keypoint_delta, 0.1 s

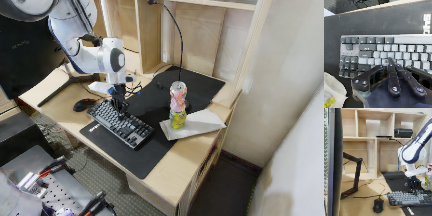R -197 573 608, 1 94 -35, -74 24 62, 1. Camera 623, 0 65 76, 100 0 0

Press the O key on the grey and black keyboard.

R499509502496501502503499497
